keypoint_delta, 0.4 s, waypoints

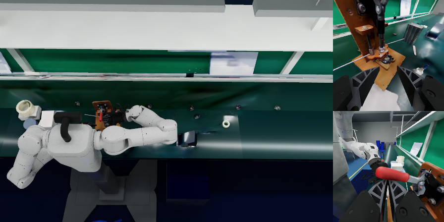R -403 1583 733, -96 26 -4, -4 0 100, 0. L -470 1717 737, 63 60 49, 66 -8 -75, 53. Camera 1817, 1 89 45, 100 -1 0

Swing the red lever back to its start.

R491470500501499500500499500 L500500500503500496497501503
